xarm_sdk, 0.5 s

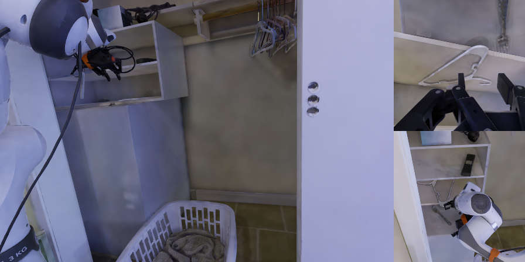R 475 345 937, 51 52 -68, -72 70 -1, 45. Camera 63 -589 835, 69 69 -20, 69 -72 -10
arm.set_servo_cartesian([475.0, 344.9, 936.6, -179.3, 46.9, -133.7])
arm.set_gripper_position(439)

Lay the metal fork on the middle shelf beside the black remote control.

arm.set_servo_cartesian([436.7, 339.0, 887.0, -179.8, 48.2, -123.2])
arm.set_gripper_position(383)
